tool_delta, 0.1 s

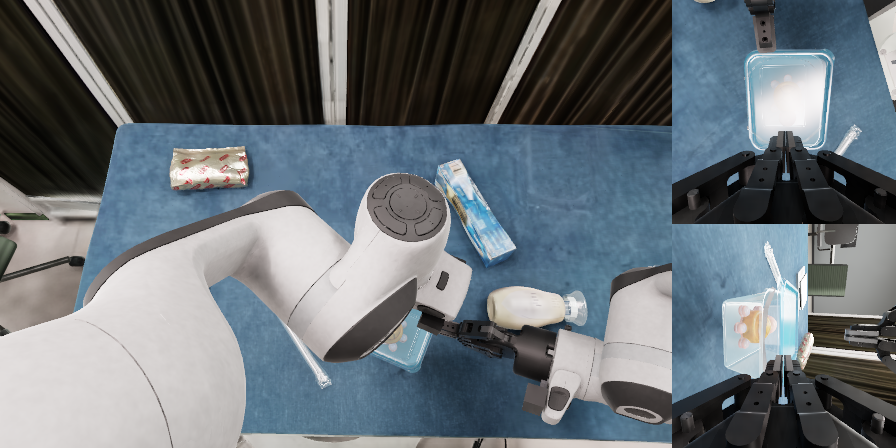R 162 771 151, -90 28 34, -27 -96 9, 2. L 55 698 175, 0 100 0, -41 0 -91, 1. Camera 855, -2 92 39, 100 2 0

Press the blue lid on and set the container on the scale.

R496480502499501501498 L505499532500500500499
